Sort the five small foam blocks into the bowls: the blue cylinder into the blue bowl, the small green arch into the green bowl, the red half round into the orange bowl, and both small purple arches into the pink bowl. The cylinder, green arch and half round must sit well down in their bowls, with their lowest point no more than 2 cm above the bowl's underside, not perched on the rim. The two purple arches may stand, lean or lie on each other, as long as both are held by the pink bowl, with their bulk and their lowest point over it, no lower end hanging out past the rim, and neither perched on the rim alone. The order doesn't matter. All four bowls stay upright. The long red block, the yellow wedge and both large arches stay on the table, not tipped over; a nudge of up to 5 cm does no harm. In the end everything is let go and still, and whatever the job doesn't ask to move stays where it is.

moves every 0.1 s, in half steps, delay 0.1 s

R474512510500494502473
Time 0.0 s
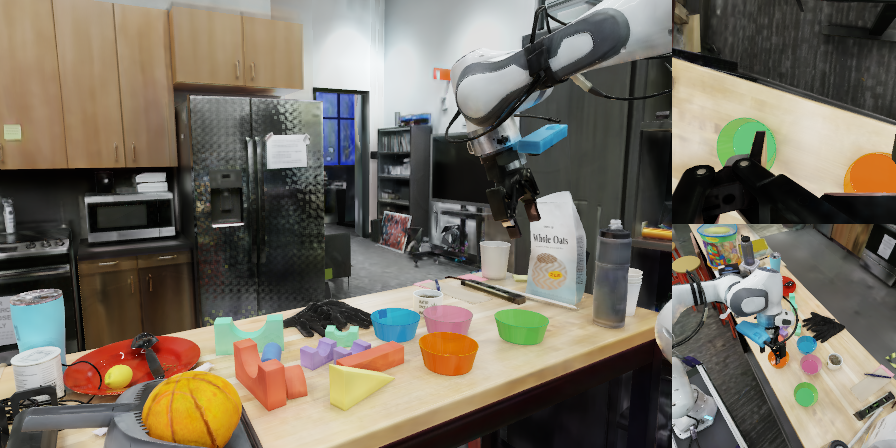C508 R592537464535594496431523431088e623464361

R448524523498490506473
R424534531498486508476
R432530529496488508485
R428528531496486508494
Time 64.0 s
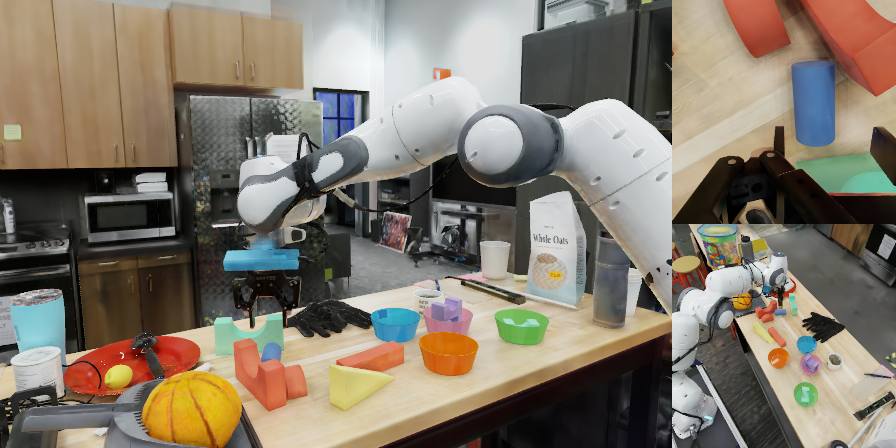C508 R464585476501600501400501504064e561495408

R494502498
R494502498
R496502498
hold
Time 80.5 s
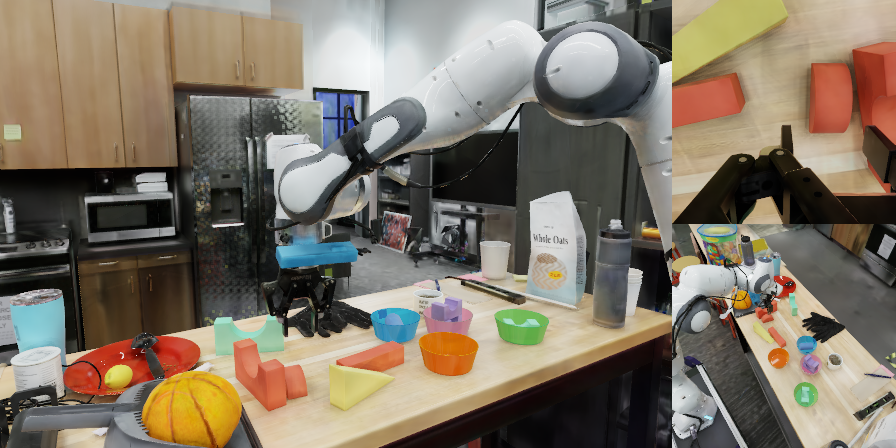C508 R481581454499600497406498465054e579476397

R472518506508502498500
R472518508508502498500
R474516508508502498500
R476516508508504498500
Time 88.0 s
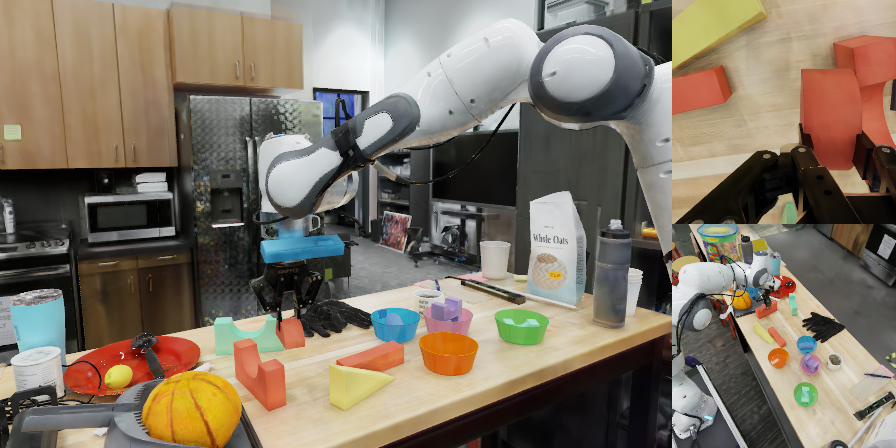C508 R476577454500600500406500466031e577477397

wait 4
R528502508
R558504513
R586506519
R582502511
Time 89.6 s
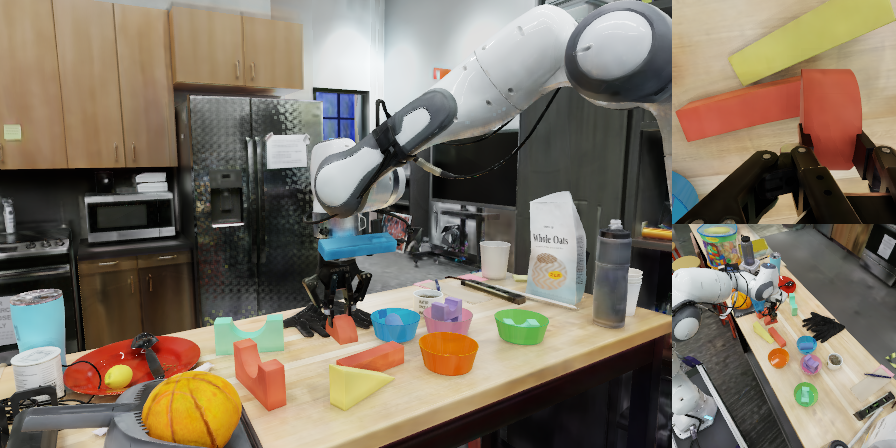C508 R504579462503600498406502465031e590470393

R588500507506500506490
R592500505506500506490
R600500507504500504490
R584500505504500504490
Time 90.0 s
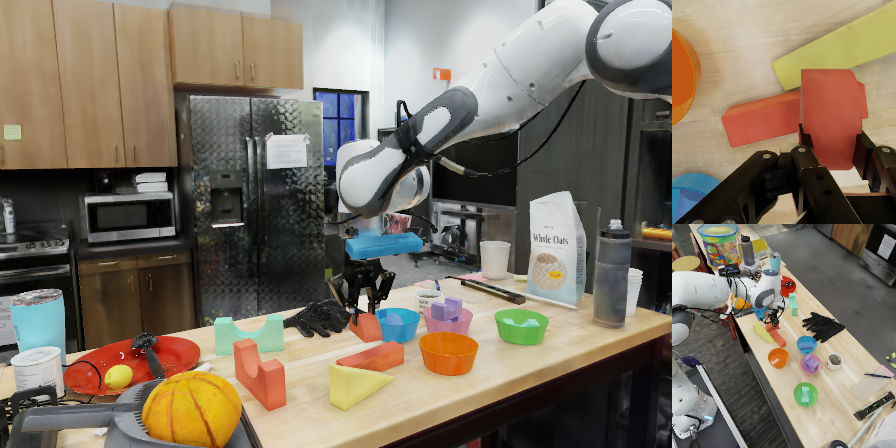C508 R516580465503600498406502465031e595468390

R586500505504500506490
R588502507504500506490
R598504509504500506490
R582502505506502506490
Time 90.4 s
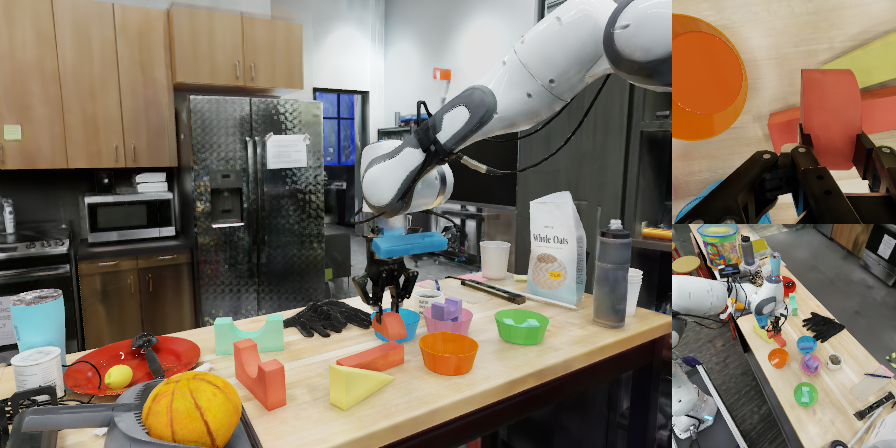C508 R528580467503600498406502465031e600466388

R582504505506502506490
R586506503506500506490
R594508507504500504490
R580506505504500504490
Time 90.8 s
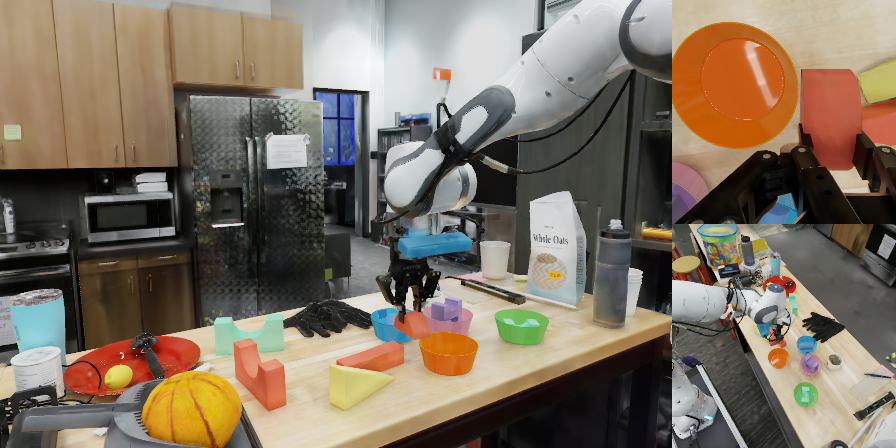C508 R539581470502600497406501466031e604465386

R578518505506500504490
R576530505506500504490
R580540505506498504490
R566534503506498504490
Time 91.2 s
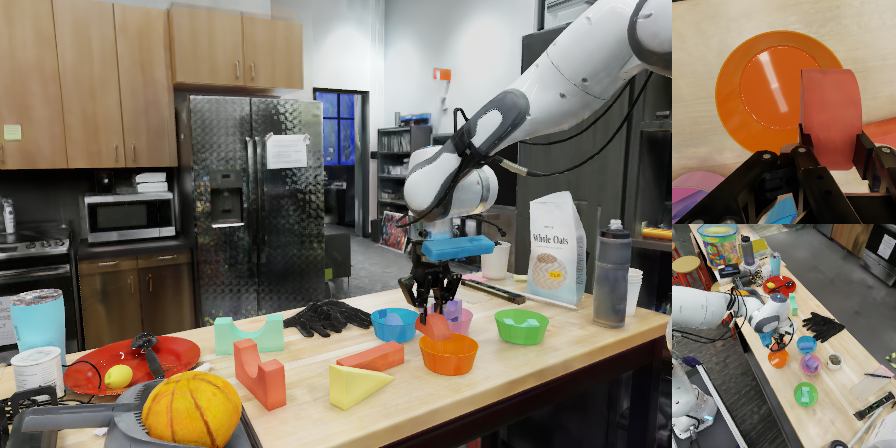C508 R550585472502600497406501466031e607465385

R544540500506498504490
R522542496506500502490
R510544492506500502490
R506546494506500502490
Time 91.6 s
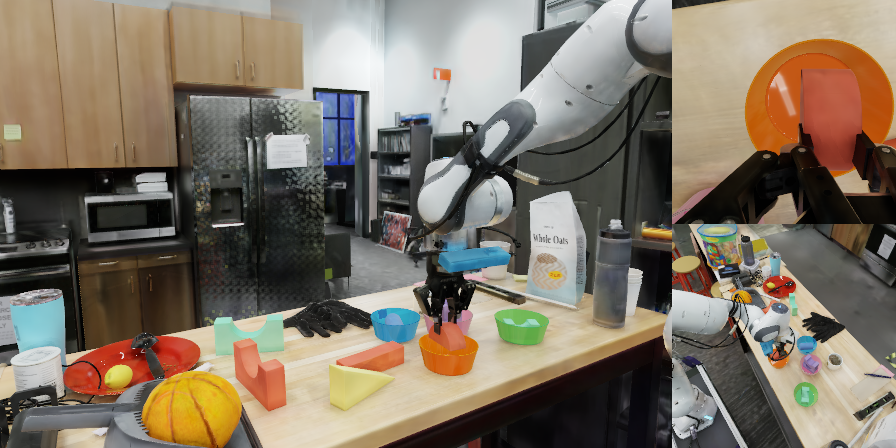C508 R555590472501600497406500466031e607465386

R504542496506500502490
R504536498
R502530498
R502526498
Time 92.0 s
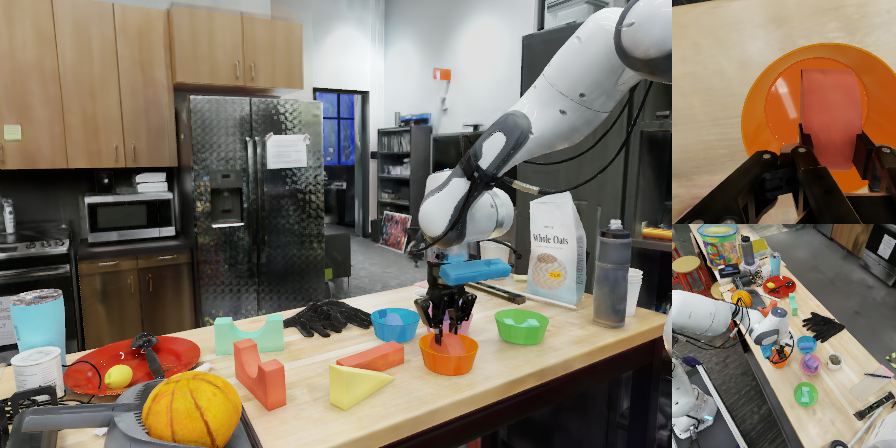C508 R555595472501600498406501466031e605465388

R502524498
R502524498
R502520496
R502514496
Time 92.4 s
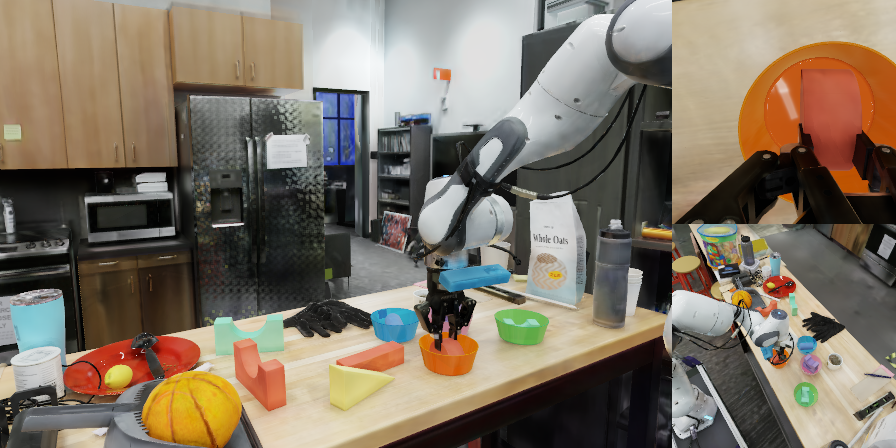C508 R555598473502600498406501466031e604466389

R502510496
R502506496
R502504496
R504504494
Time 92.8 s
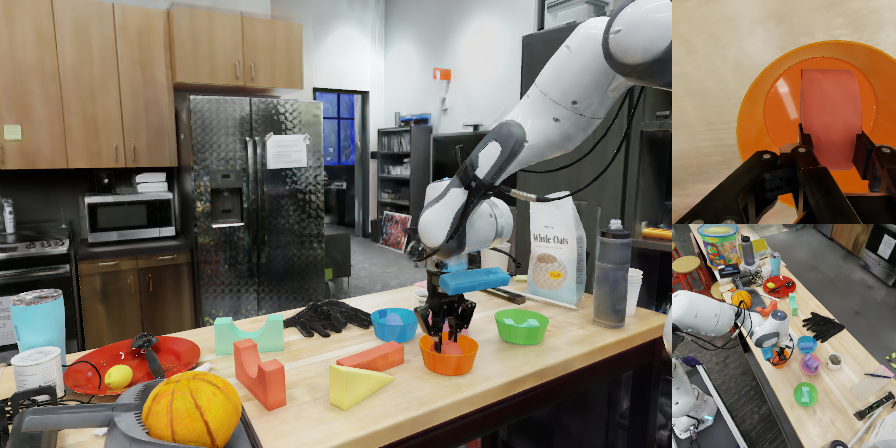C508 R555599473501600499406501466031e604466390

R504500494
R502498496
R502494498
R500492498
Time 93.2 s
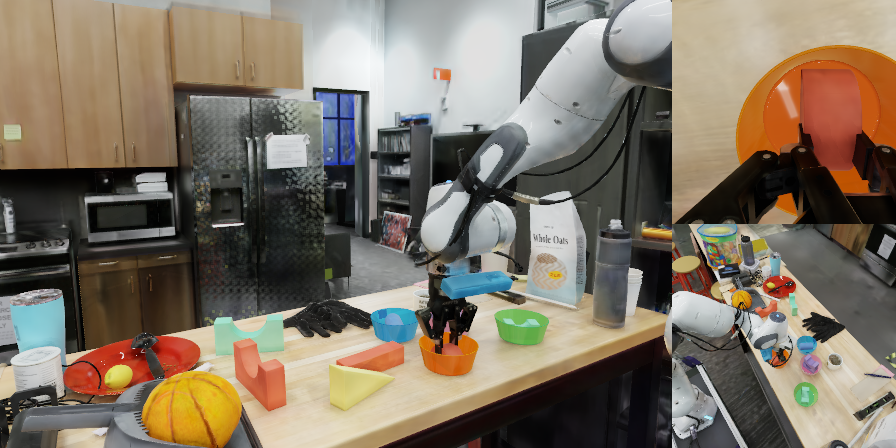C508 R555600472500600500406500466031e604466390

R502494498
R502496498
hold
hold
